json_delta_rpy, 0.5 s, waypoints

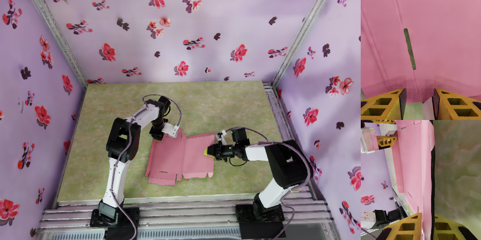R 266 -99 56, 13 88 -46, -7 -46 -89, 2. L 393 122 19, -1 -5 -100, -95 32 0, 29. Camera -150 43 986, 55 -2 -84, -3 -100 1

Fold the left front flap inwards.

{"right": {"position": {"x": 0.2, "y": 0.0, "z": 0.0}, "grip": 0.00}, "left": {"position": {"x": 0.9, "y": -0.4, "z": 5.6}, "rotation": {"roll": -0.7, "pitch": -0.3, "yaw": 0.2}, "grip": 0.32}}
